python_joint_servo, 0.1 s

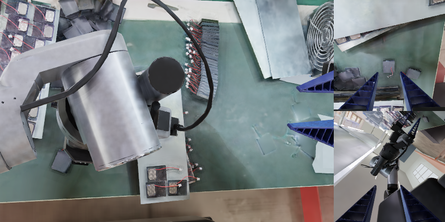R joints 1 -28 -3 -100 -120 92 -36, 219 -80 244, 0 100 0, -82 0 -57, 49. L joints -32 49 -54 -125 43 94 116, 224 172 34, 0 0 -100, -99 13 0, 46. Camera 154 199 727, 13 -23 -97, -4 -97 22
right.servo_j([0.019, -0.482, -0.060, -1.750, -2.103, 1.598, -0.621])
right.gripper.move(0.049)
left.servo_j([-0.557, 0.858, -0.951, -2.188, 0.750, 1.634, 2.016])
left.gripper.move(0.046)

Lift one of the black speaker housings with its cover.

right.gripper.move(0.048)
left.servo_j([-0.576, 0.862, -0.982, -2.174, 0.752, 1.608, 2.001])
left.gripper.move(0.040)
